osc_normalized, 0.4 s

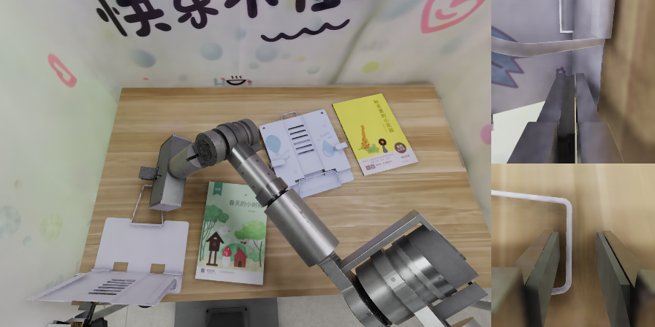R 509 153 21, 5 55 -83, 100 -10 -1, 18. L 272 267 14, 95 -7 -31, -31 2 -95, 0. Camera 331 -49 640, 35 -5 -94, -4 -100 4

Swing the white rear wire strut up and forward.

[-0.024, 0.016, -0.012, 0.012, -0.009, 0.026, 0.81, -0.006, -0.006, -0.011, -0.003, 0.031, -0.008, 1.00]
